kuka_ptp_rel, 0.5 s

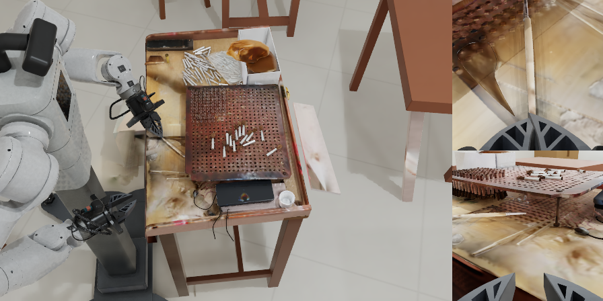R joints 33 42 -122 -115 -2 -31 -22, 146 -78 46, 79 58 -21, 59 -81 0, 21. L joints 139 -67 -104 -126 7 20 -50, 234 175 18, 45 -54 -71, -77 -64 0, 3. Camera 366 -681 1203, 6 55 -84, 99 -10 0

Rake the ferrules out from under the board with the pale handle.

R: GRIP(20.4)
L: PTP_REL {A1 5.91, A2 -15.55, A3 3.58, A4 -5.62, A5 3.89, A6 5.96, A7 15.56}
L: GRIP(0.0)
